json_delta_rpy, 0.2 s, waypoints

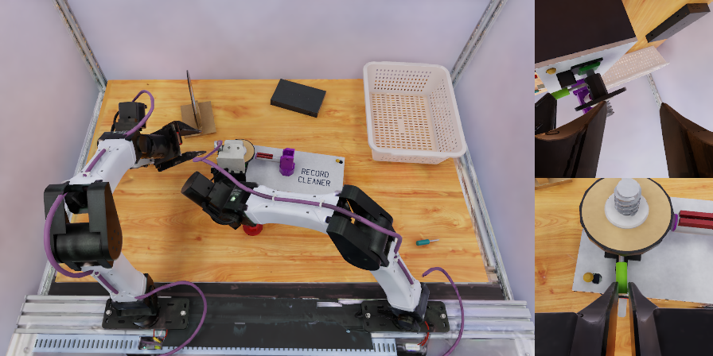R 320 104 123, 90 -5 -43, -5 -100 2, 9. L 401 206 158, 47 -53 -71, 88 27 39, 51. Camera -171 17 974, 50 1 -87, 1 -100 0

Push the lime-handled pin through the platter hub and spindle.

{"right": {"position": {"x": -5.4, "y": -3.2, "z": 0.0}, "rotation": {"roll": -0.8, "pitch": 0.4, "yaw": -3.5}, "grip": 0.00}, "left": {"position": {"x": 0.1, "y": 0.0, "z": -0.6}, "rotation": {"roll": -0.2, "pitch": 0.0, "yaw": 0.1}, "grip": 0.61}}
